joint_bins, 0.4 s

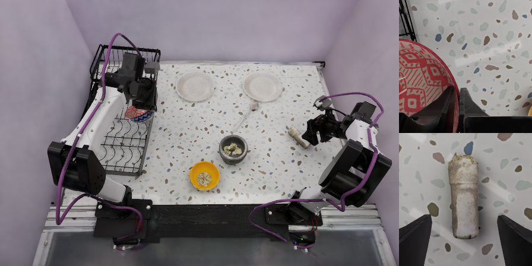R joints -34 84 53 -39 -44 -61, 300 -383 99, 59 44 -68, 60 -80 0, 63. L joints -12 83 77 -53 8 -6, 320 209 195, 47 -25 -85, -19 -96 18, 6. Camera -195 32 942, 49 1 -87, 4 -100 1

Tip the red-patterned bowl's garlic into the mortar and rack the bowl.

128 128 128 128 128 128 182 150 109 90 172 125 164 0
